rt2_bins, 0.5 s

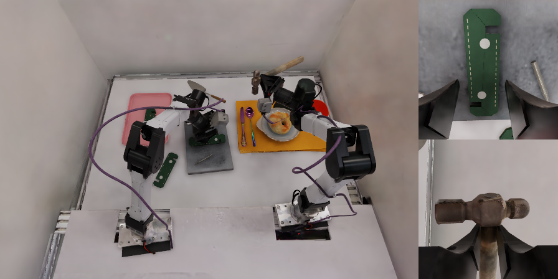R 476 -205 272, 68 73 -6, 9 0 100, 20. L 366 33 72, -3 -50 -86, -100 -1 4, 61. Camera -148 63 954, 49 -4 -87, -11 -99 -2

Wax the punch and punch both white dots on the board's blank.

0 128 128 128 128 128 128 255 94 134 125 187 134 164 125
